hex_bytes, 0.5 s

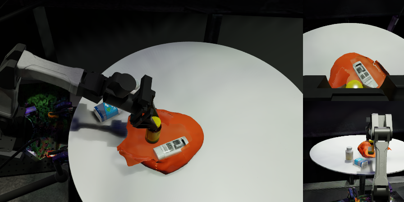R 19 1060 683, 86 50 -8, -9 0 -100, 36. Camera 1172, 1 81 59, 100 -1 0

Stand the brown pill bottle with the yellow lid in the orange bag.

81B737864804805804FFF
